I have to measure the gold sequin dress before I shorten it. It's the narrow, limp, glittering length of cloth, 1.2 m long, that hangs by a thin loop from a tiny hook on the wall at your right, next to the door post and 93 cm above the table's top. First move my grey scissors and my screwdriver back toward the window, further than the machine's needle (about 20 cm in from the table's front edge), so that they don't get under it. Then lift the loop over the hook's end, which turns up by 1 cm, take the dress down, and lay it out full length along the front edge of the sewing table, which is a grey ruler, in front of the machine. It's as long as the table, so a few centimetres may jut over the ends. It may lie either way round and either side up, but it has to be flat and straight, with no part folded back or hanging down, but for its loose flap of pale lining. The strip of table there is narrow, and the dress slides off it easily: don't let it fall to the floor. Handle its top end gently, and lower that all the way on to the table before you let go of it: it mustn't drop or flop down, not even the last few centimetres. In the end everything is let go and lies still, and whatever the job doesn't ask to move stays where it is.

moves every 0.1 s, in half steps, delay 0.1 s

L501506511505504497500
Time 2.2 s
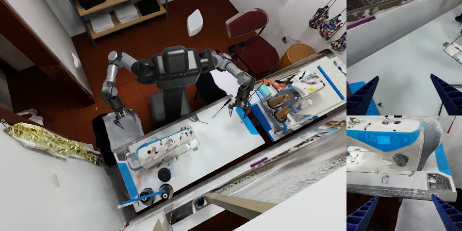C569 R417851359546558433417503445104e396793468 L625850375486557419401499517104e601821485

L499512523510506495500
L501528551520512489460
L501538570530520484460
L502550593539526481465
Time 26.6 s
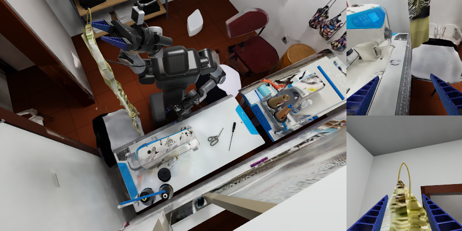C569 R448611360454424454432497573067e445708418 L487869379421529445443500582103e590839463

R603498553494492506490
R601498552494492506490
R589496551492494506490e545500504
R579496543492494504490e543502497
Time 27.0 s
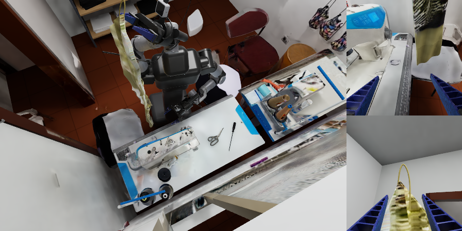C569 R469611370461419456429496570067e454708421 L487869379421529445443500582103e590839463

R562500530497494503490
R549500526
R526498518498498499490
R518502503
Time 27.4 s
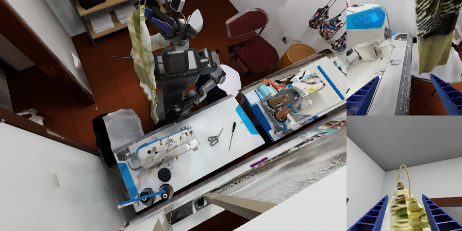C569 R481611375465417456427495568067e460709419 L487869379421529445443500582103e590839463

R503500505
hold
R496500499
R496500501
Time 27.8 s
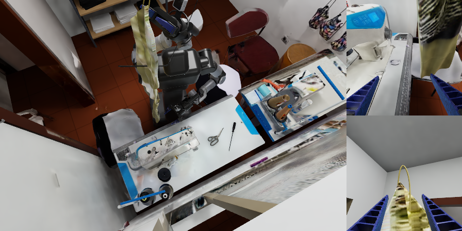C569 R482611375465417456427495568067e461709416 L487869379421529445443500582103e590839463

R494500500e496498511
R493500502e498496514
R498498508
hold
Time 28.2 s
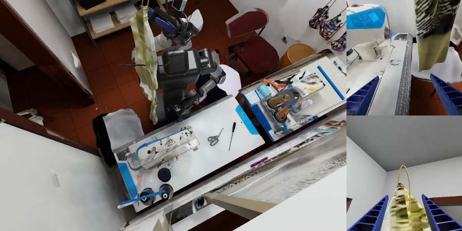C569 R481611375464417456427496568067e461709416 L487869379421529445443500582103e590839463

R499502496
hold
hold
hold
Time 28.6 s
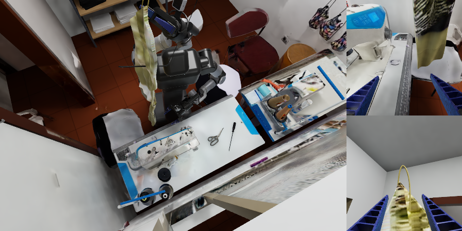C569 R481611375464418456427496568067e461709415 L487869379421529445443500582103e590839463

Re497498510
Re497498510
Re497498510
Re497498510
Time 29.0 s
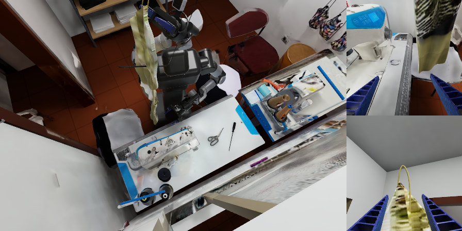C569 R481611375464417456427496568067e461709415 L487869379421529445443500582103e590839463

Re497498510
Re497498510
Re497498510
Re497498510
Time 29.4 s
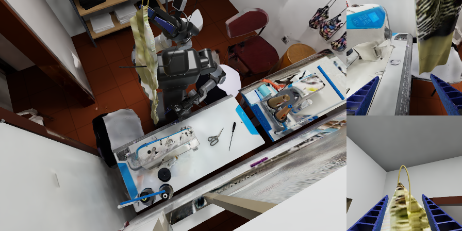C569 R481611375464418456427496568067e461709415 L487869379421529445443500582103e590839463

Re497498510
Re497498510
Re497498510
Re497498510
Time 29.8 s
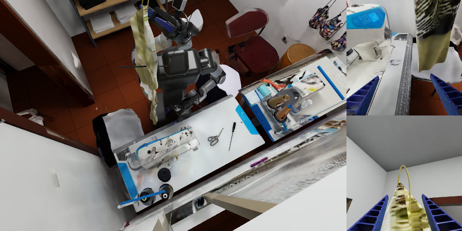C569 R481611375464418456427496568067e461709415 L487869379421529445443500582103e590839463

Re497498510
Re497498510
Re497498510
hold
R498500499498500499490
R492500498496500499490
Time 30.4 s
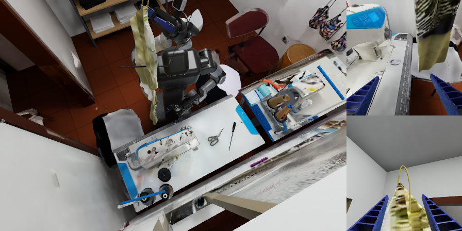C569 R481611375464417457427496568067e461709415 L487869379421529445443500582103e590839463

R489500496497500497490
R486500498495502496490
R486500498495500496490
R487500496497500497490
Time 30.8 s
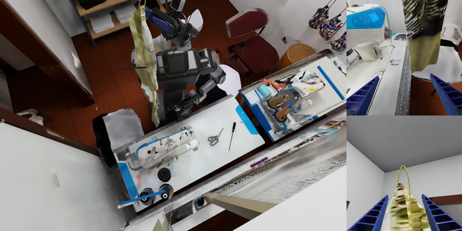C569 R478611375462417459427500568066e460709414 L487869379421529445443500582103e590839463

R486500498495500496490
R490500497
R493502496
hold
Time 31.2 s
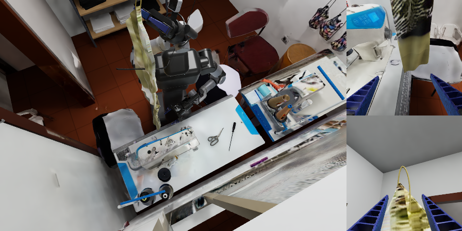C569 R476611374461417461426503568066e459709413 L487869379421529445443500582103e590839463

hold
hold
hold
hold
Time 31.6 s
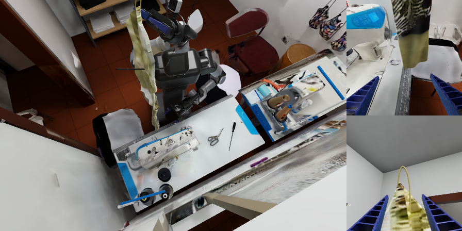C569 R476611374461417461427503568066e459709413 L487869379421529445443500582103e590839463

hold
hold
hold
hold
hold
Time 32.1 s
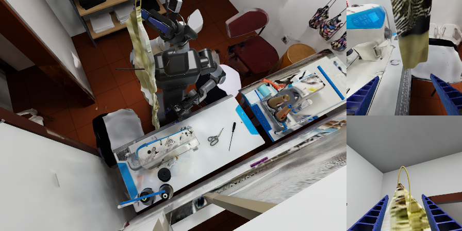C569 R476611374461417461427503568066e458709413 L487869379421529445443500582103e590839463

hold
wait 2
L490504497
L480506496501500503500
L459514496503500505500
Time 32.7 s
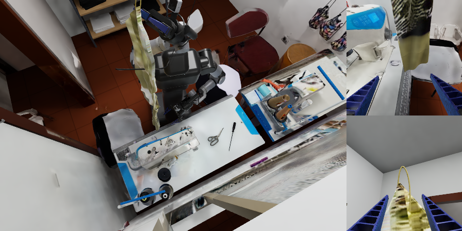C569 R476611374461417461427503568066e458709413 L486869378421529445442499582103e587840462

L444520493505500506500
L435522492506500506500
L433524492506500508500
L442520490505500506500
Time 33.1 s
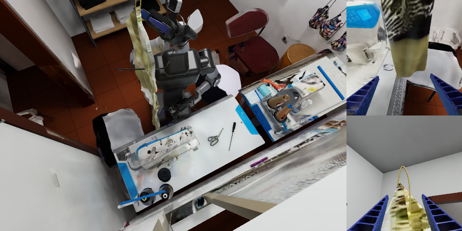C569 R476611374461417461427503568066e458709413 L475872377420527446442493581103e579843460

L454518488
L463514484
L469514484
L474512483
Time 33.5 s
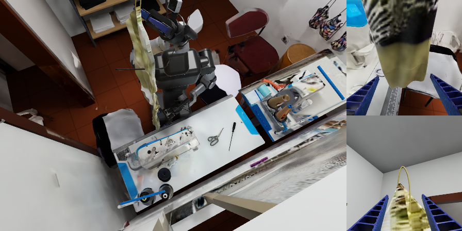C569 R476611374461417461427503568066e458709413 L465875374420526446442491581103e570846456

L476510484
L483506488
L488504492
L494504498500500500460
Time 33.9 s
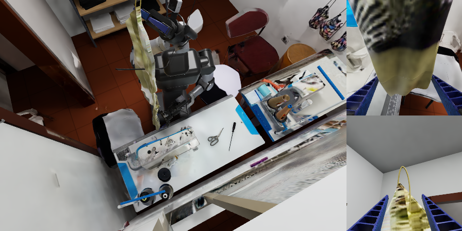C569 R476611374461417461427503568066e458709413 L462877371420526446442491581103e566847454

L498502499499500502460
L500502500500500500460
L500502500500502500460
L500502500500502500460
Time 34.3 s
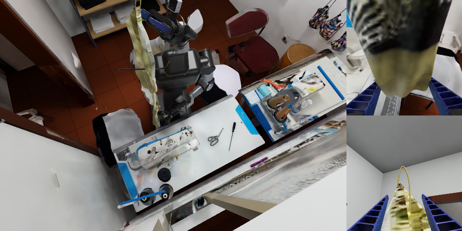C569 R476611374461417461427503568066e458709413 L461877371420526446442491581084e566847453

L500502500500500500460
hold
hold
hold
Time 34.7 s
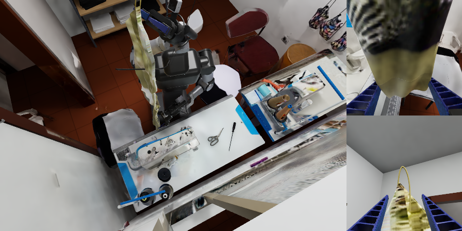C569 R476611374461417461427503568066e458709413 L461877371420525446442491581083e566847453

hold
R491502495 L505502504501500496490
R482504490501502498490 L509500505502502494490
R460510479502504494490 L520500508505504489490
R444516470504504493490 L529498509509504484490
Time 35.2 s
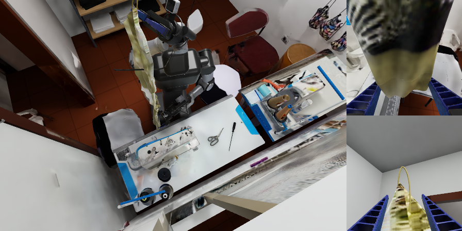C569 R472612372459417461427504569066e455710412 L463878373420531449444491582083e567847453

R418522455505506489490 L538492512510504480490
R408526446506508487490 L544486514511506478490e528496484
R399530441509508486490 L548486515514508475490e535494469
R398528445509508486490 L549490517515510473490
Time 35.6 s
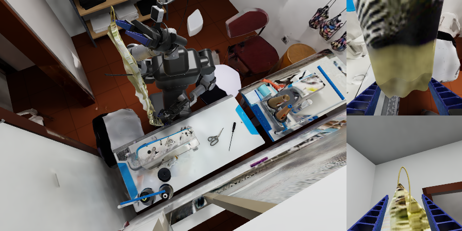C569 R456616364451422460431506572066e447710408 L471878376424547455445491583083e570846453

R400536446509508486490 L555490517515508473490
R404546445509508484490 L563496520513506471490
R410560447510506482490 L573500523513504471490
R415570449511504478490 L580502525515504471490e537486461
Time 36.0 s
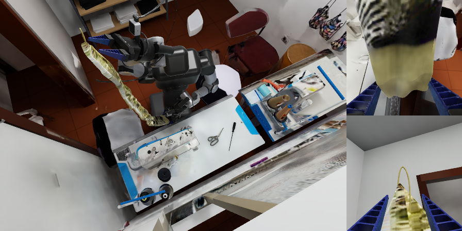C569 R435624352441431458436509576066e437713404 L483879381434568466449492585083e576845445

R421582450513504477490 L594508527516504467490e542482461
R426590454513504477490 L601508525515506465490
R430594455513504477490 L604510528516504467490
R431596458514504475490 L607510527515504467490
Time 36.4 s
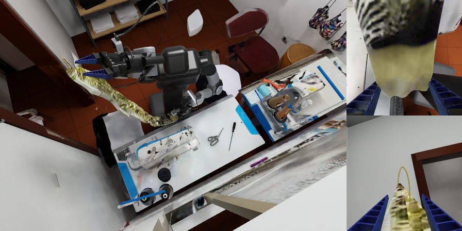C569 R416644341427449454441513579066e428718400 L505882389454587481450493586083e584841439

R438602464512504476490 L612512524514504469490
R447606469512504476490 L613510521513504471490
R460612475511506478490 L622510519513504471490e574450477
R466614481511506478490 L625508516510506474490e586438481
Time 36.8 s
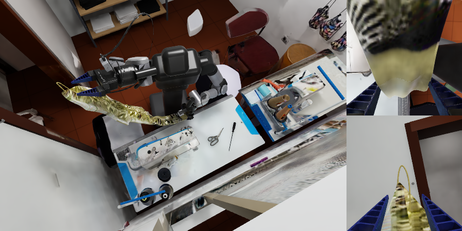C569 R405667334418467453446516582065e422721400 L529885395474596493451493587083e594835436

R470614489510508480490 L628508513508508473490
R469612499508510481490 L622508517510508476490
R473614498509508484490 L617508520509504478490e565436508
R478616497509506484490 L616508526509502478490e564430509
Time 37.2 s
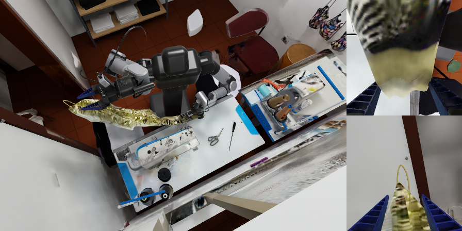C569 R398693331412484455452518586065e420718408 L555887399491600500455495589083e608823436

R482618498509504484490 L604504528508502480490
R484622499509504484490 L595504532508502481490
R485624500509502484490 L589504536508502481490
R485624502509502484490 L589502538508500481490e536442520
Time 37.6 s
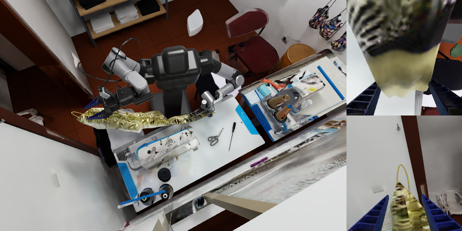C569 R395719330410499456456519588065e417719409 L575888405505600506456497590083e618811440

R485624502507502483490 L587502537507500483490e534438517
R485626500507502485490 L585500535507502483490
R487628500509502486490e490510491 L577500535509502486490
R489628503509500484490e494506492 L577502535509500486490
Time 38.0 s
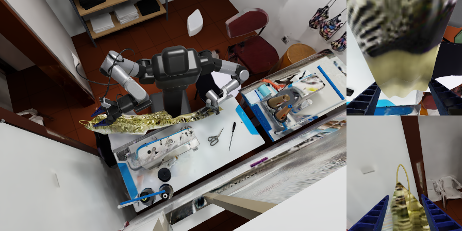C569 R392746329411513457459520589064e413723407 L592888412516598511456497590083e623801445

R487624507509502486490 L572500533506500487490
R489626507509502486490 L566498529504500487490
R491630508509502486490 L563498528506500487490
R491628508509502486490e508506475 L562498530506500487490
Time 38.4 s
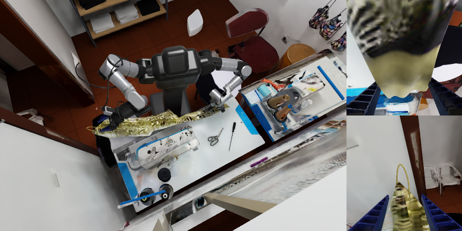C569 R391773330413525458462520590064e412725403 L605887417524596514456498590083e626794449

R489626507509502486490e515504473 L563498528505500489490
R489622509508502488490 L558498529505502489490
R488620505508500488490 L551500524505500489490
R489618503509500486490 L543502522505500491490
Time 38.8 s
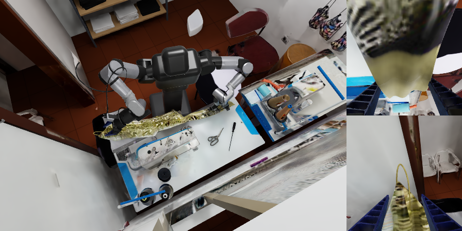C569 R389799331416537460465519592064e412729396 L616887422531593517457498590083e627789451

R487614500507502485490 L535502515502500492490
R485612500506502487490 L529502515502500494490
R484610497506502487490 L521502513503500497490
R485608495508500488490 L520502510504500495490
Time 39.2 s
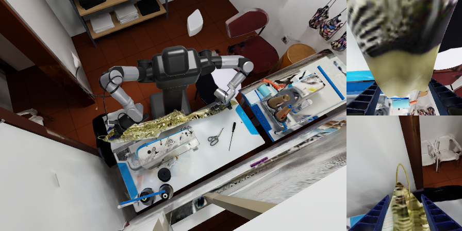C569 R387821331420547462467519592064e412735389 L621888424534592518457499590083e627788453

R485606495506500487490 L518504510
R485608495506500487490 L516506509501500496490
R487606496506502487490 L518504510502500494490
R487602496506502487490e496556467 L516504509
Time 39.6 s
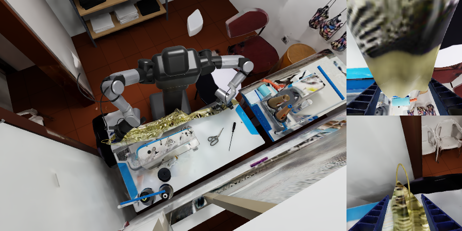C569 R385847330427558465469518593064e412745381 L625888425538591519457499590083e627788453

R487594494506500487490e493556475 L512506510
R489592496506502487490 L512506508503500497490
R490584497505502489490 L510506507
R491578495503500490490 L507508504
